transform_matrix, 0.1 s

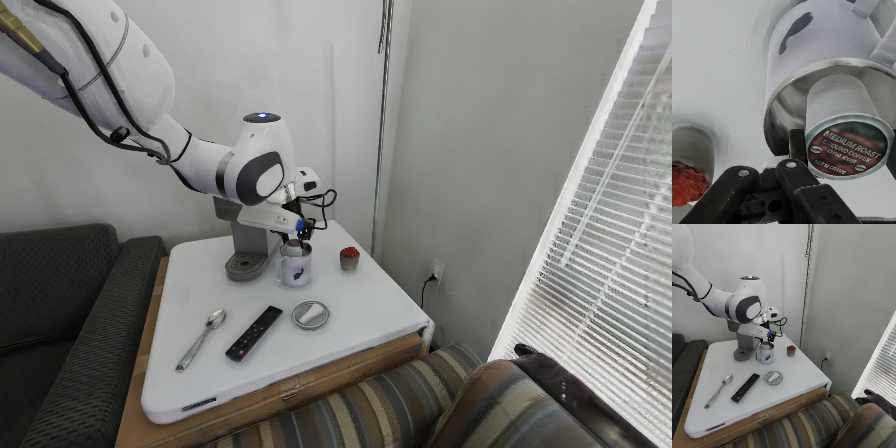R 812 61 124, 30 8 -95, -24 97 0, 49. Camera 338 -370 500, 76 48 -45, 55 -83 3
matrix: -0.920 -0.244 0.305 0.812 -0.230 0.970 0.082 0.061 -0.316 0.005 -0.949 0.124; gripper: 0.049

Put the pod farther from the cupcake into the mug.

matrix: -0.913 -0.245 0.327 0.821 -0.233 0.969 0.078 0.063 -0.336 -0.004 -0.942 0.105; gripper: 0.008
